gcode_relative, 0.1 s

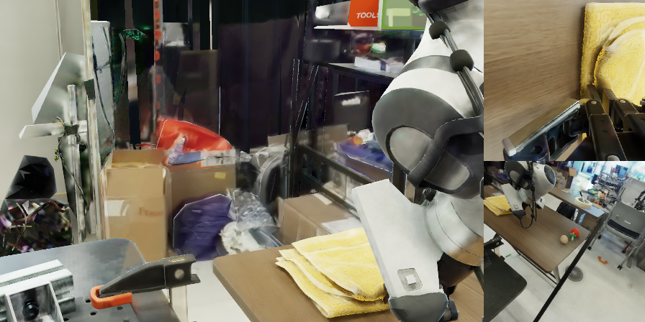R 603 148 23, 0 66 -75, 1 75 66, 9. Camera 212 -397 376, 33 90 -28, 94 -34 0

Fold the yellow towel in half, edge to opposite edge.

G91 G1 X0.6 Y5.4 Z10.5 A-1.9 B0.0 C-0.1 S0.3
